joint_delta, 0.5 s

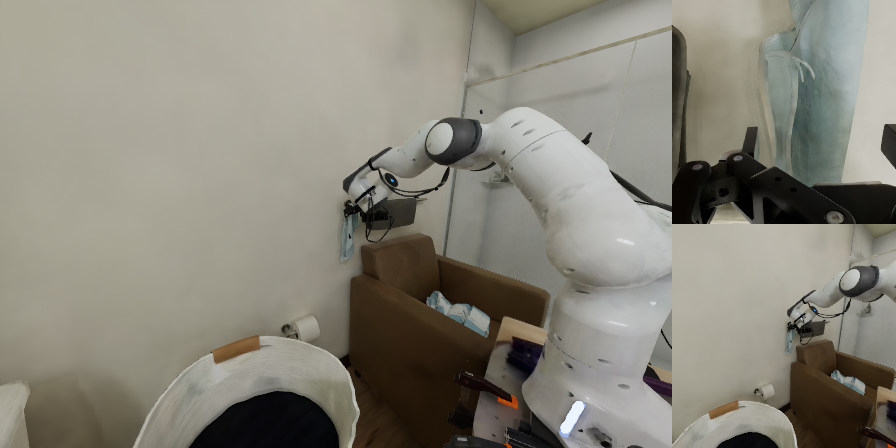R joints -25 44 9 -83 57 186 -59, 803 -366 232, 76 -30 -58, 36 93 -1, 88. Camera 111 537 446, 65 -73 -22, -74 -67 1

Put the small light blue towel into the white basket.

R533549448568472463558460
